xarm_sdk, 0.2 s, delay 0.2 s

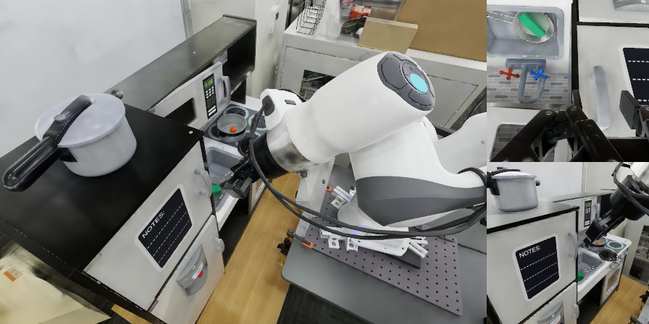R 340 274 295, 60 2 -80, -4 100 -1, 44. Camera 181 531 691, 30 -59 -75, -89 -46 0
arm.set_servo_cartesian([340.2, 274.0, 295.1, -179.6, 36.7, -177.7])
arm.set_gripper_position(426)

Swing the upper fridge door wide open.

arm.set_servo_cartesian([385.3, 289.0, 257.3, -180.4, 39.6, -178.2])
arm.set_gripper_position(424)
